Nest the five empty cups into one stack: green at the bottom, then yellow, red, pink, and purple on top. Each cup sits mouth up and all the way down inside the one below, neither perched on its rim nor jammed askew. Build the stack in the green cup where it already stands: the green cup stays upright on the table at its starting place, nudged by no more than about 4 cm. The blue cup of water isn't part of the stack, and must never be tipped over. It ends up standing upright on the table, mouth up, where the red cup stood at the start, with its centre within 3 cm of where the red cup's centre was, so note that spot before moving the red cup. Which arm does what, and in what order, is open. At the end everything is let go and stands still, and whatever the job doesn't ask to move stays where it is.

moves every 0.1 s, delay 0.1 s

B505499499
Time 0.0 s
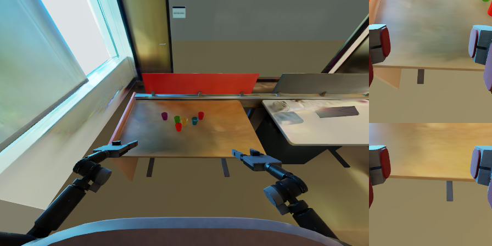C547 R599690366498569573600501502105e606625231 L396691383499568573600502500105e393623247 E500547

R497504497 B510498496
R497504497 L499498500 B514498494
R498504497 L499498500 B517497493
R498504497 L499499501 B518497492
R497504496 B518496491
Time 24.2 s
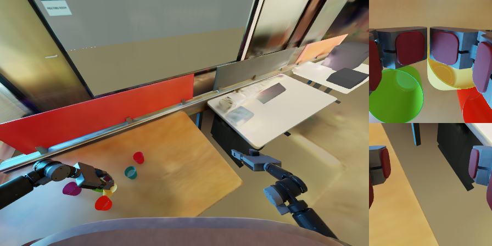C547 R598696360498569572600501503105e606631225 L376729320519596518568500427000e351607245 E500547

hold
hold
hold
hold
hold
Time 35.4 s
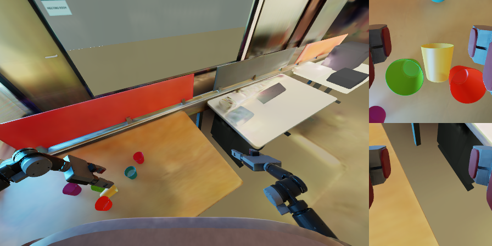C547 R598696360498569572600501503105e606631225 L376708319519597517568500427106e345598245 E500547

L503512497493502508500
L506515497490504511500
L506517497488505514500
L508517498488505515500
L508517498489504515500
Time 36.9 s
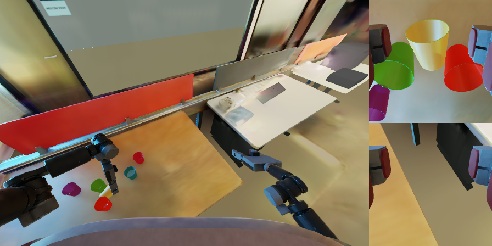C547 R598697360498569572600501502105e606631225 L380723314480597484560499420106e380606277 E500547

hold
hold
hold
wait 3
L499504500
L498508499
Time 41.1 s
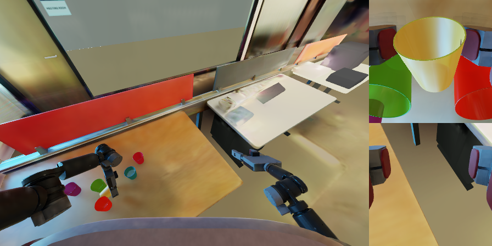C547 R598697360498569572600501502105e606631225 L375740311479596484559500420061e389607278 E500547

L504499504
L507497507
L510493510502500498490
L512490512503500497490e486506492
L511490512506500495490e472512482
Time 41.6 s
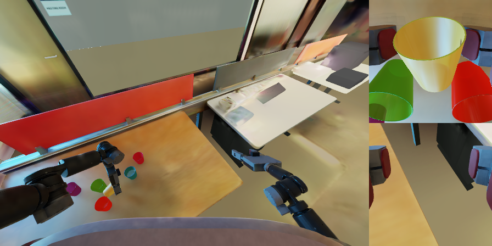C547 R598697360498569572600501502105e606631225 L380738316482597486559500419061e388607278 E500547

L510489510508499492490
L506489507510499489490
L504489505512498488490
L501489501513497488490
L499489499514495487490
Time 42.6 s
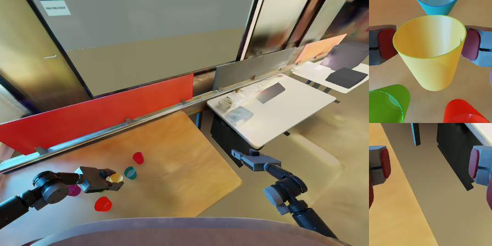C547 R598696360498569572600501503105e606631225 L386724322521591536574509434061e353612229 E500547

L498490497515489490490
L498488500516489490490
L500490498517489491490
L499490498517489492490
L498490498517489492490
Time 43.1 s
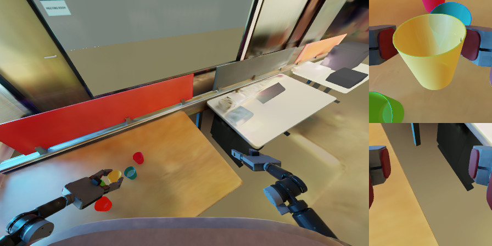C547 R598696360497569573600501503105e606631225 L386715325525568568587514454061e361613203 E500547

L497490499515489494490
L498490498514489495490
L494489497511489496490
L490491496507489498490
L483493496504489499490
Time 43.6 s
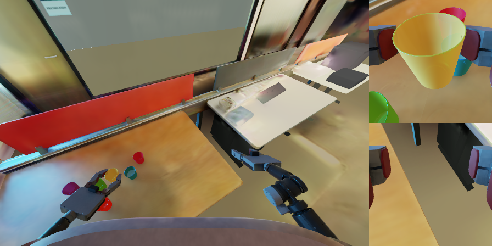C547 R598696360497569573600501503105e606631225 L384707325514545588596515477061e372616193 E500547

L478495495502489500490
L475498493501489500490
L473500493500489500490
L472501493500490500490
L472501493500490500490
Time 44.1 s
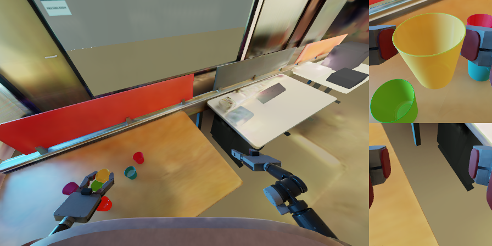C547 R598696360498569573600501503105e606631225 L372704322496542591599516497061e385617188 E500547

L472502493499491500490
L472502493500492500490
L475502493500494500490
L478502494499496500490
L483502496
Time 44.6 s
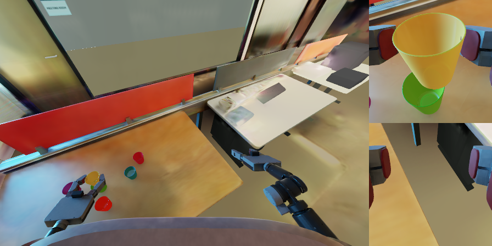C547 R598696360498569573600501503105e606631225 L358704318484542589598515510061e389617186 E500547

L488502496
L494502497
L498502499
L499502499
L500502499
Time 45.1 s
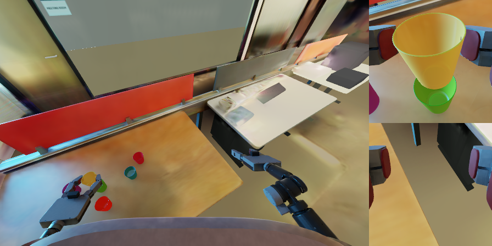C547 R598696360498569573600501503105e606631225 L354704318483542589598515511061e387617187 E500547

L500502499
L499502499
L499502499
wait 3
L500504500
L500507501
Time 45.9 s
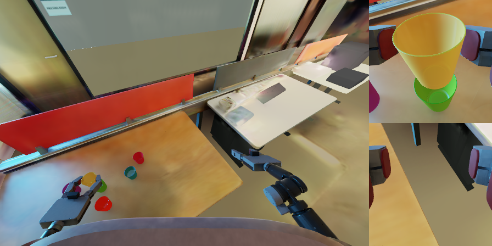C547 R598696360498569573600501503105e606631225 L353705317483543589598516512061e387617187 E500547

L500511501
L499515501
L500517501
L501517501
L501517500
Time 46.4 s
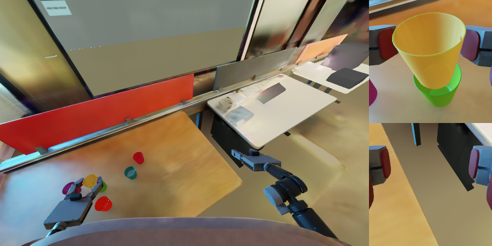C547 R598696360498569573600501503105e606631225 L353712317482543589598516512061e384619191 E500547

L500516499
L500512501
L500510501
L501507501
L501505500
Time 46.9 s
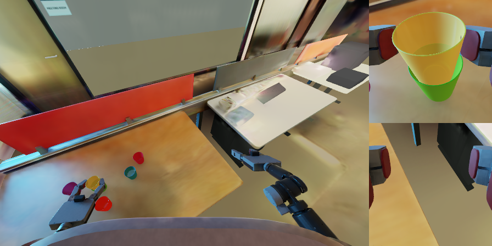C547 R598696360498569573600501503105e606631225 L353719317482543589598516512061e382622197 E500547

L500504500
L500503500
hold
hold
hold
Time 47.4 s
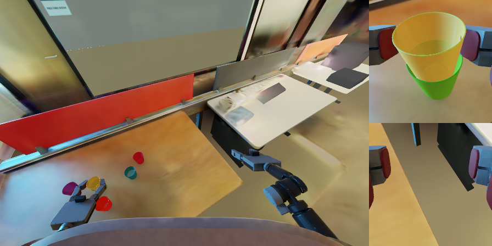C547 R598696360498569573600501503105e606631225 L353720317482543589598516512061e382623199 E500547

hold
L500500499501499500540
L500500496500499500540
L501501497500500500540
L502500497501500500516
L501500499500500500517
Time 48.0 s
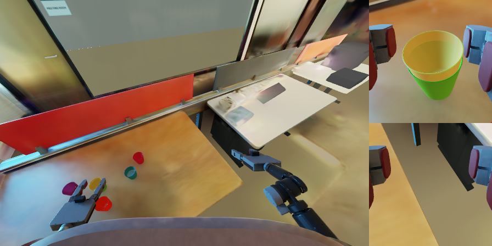C547 R598696360498569573600501503105e606631225 L353720316482542589598516513097e382623199 E500547

L500500499500500500506
hold
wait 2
L500496499499500499500
L501492498498500499500
L503485493493498499500
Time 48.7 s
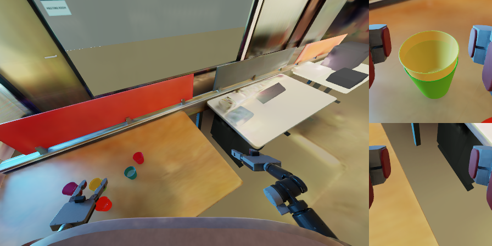C547 R598696360498569573600501503105e606631225 L353719316483543589598515512106e385622197 E500547

L506478489489497497500
L505481485487496496500
L507489483484495496500
L511498480481494494500
L510496484482494494500
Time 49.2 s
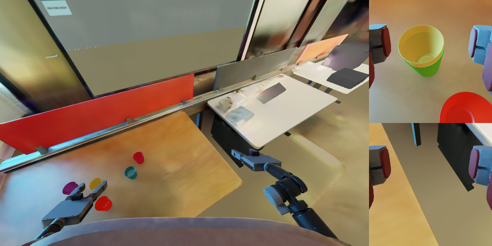C547 R598696360498569573600501503105e606631225 L360713307483569570599510513106e412620193 E500547

L510496485482494494500e521509531
L511497487482495494500e504512530
L511498487483496494500
L511497489483495494500
L511497489483495494500
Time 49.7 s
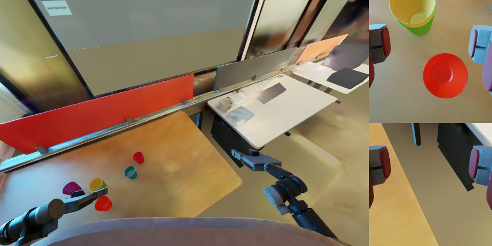C547 R598696360498569573600501503105e606631225 L366713297487590542598504521106e420625211 E500547

L513497488483495493500e479510543
L511497489483495494500e476507544
L509498489483495494500
L510499491486496494500
L506498494489497496500
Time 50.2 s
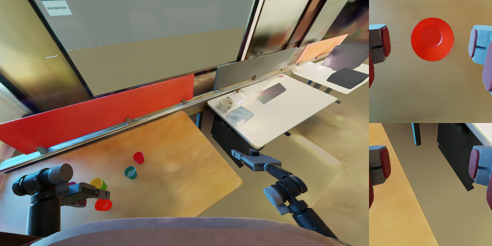C547 R598696360498569572600501502105e606631225 L373712289498600507595500530106e411629235 E500547

L504499497494498498500
L502499500498499499500
hold
hold
hold
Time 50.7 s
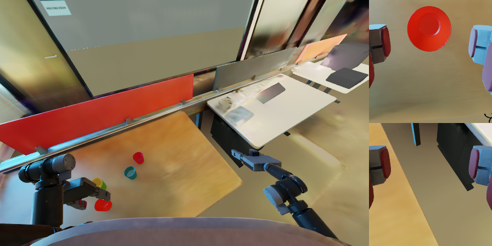C547 R598696360498569572600501503105e606631225 L374712287500600501595499532106e408628241 E500547

hold
L500507501
L499514501
L500521500
L500527500
L500527499
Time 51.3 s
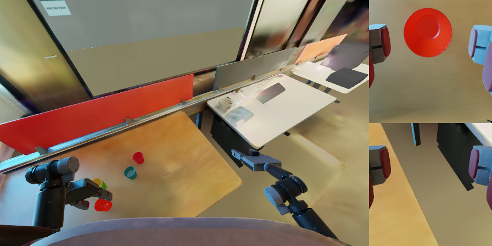C547 R598696360498569572600501503105e606631225 L374720288501600501595499532106e407628239 E500547

L500526498
L500520498
L500513499
L500507500
L500503500
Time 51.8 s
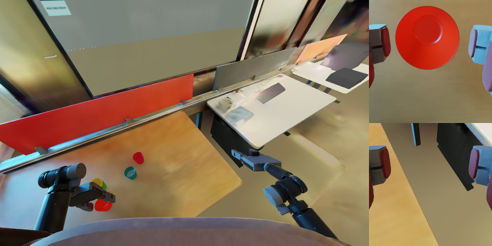C547 R598696360498569572600501503105e606631225 L374729288501600501595499532106e407629237 E500547

hold
hold
hold
hold
L500501500499500500460
L499501500499500500460
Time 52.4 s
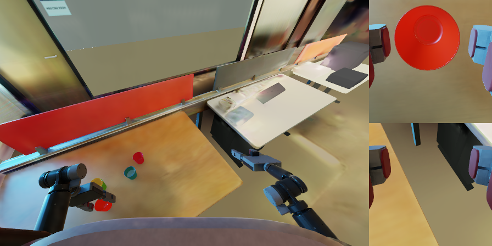C547 R598696360498569572600501503105e606631225 L374730287501600500595499532089e406629237 E500547

L499500500500500500460
L500500500500500500460
L500500500500500500460
L500500500500500500460
L500501500500500500460
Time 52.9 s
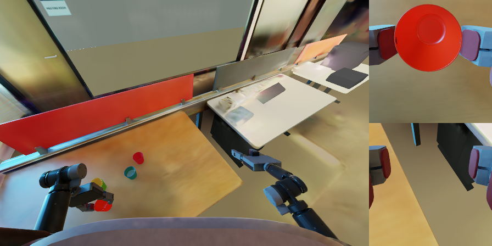C547 R598696360498569572600501503105e606631225 L374730287501600499595500532061e406629237 E500547

L500496500500500500460
L500492499
L500477501
L500462501
L498453505
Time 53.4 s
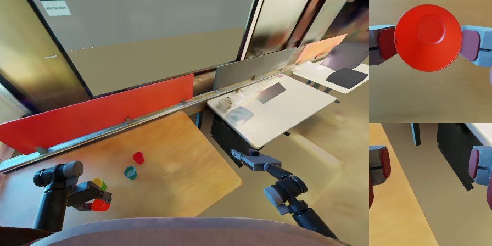C547 R598696360498569572600501503105e606631225 L373723286500600499595500533061e406628239 E500547

L496450508
L488457521501498500490
L479464532501497500490
L472478542501496500490
L467492548501495501490
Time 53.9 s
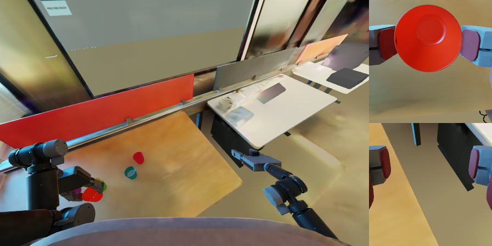C547 R598696360498569572600501503105e606631225 L368701296501600499594499535061e400624254 E500547

L470497542500495501490
L475498535500496500490
L484498522
L491499510
L497500503
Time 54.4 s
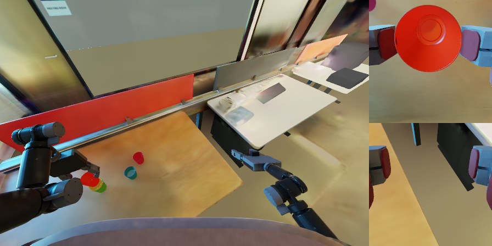C547 R598696360498569572600501503105e606631225 L355699314501600500591499541061e388614267 E500547

hold
hold
hold
L498506502
L497512502
L496519501
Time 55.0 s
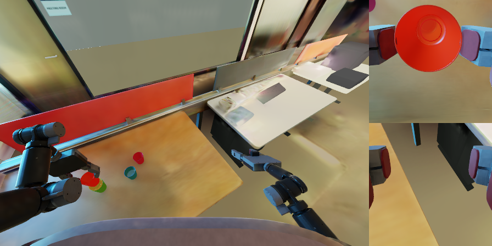C547 R598696360498569572600501503105e606631225 L355701315501600500591499541061e387614267 E500547

L496525501
L498527499
L500527500
L500523499
L500520498
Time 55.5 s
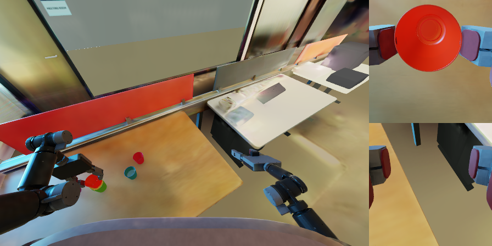C547 R598696360498569572600501503105e606631225 L354715315501600500591499541061e386615265 E500547

L500515500
L500510499
L500505500500499500540
L500503499500499500540
L500501500500500500540
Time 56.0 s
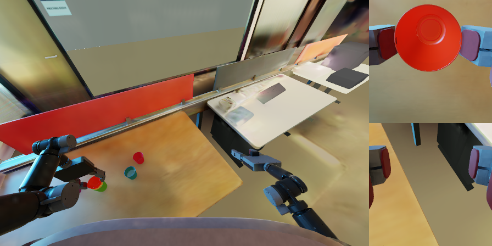C547 R598696360498569572600501503105e606631225 L354720315501600500591499542077e385615265 E500547

L500500500500500500516
L500500500500500500517
L500501500500500500505
hold
hold
